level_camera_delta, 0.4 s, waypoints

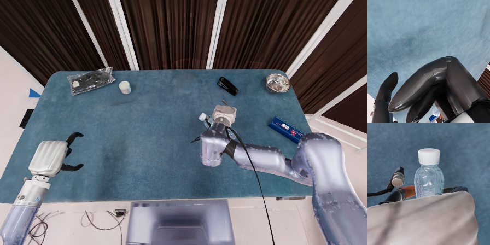R 145 628 333, -20 98 4, 39 5 92, 48, tips 1 90 125, -9 130 150, -15 76 83, -32 81 78, -49 78 72. L -364 575 195, 43 80 41, 0 -46 89, 95, tips 10 70 139, 22 153 144, 24 81 83, 41 86 74, 58 82 68. Camera 725, 1 88 48, 100 -1 0

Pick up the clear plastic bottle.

R463472525516493548452
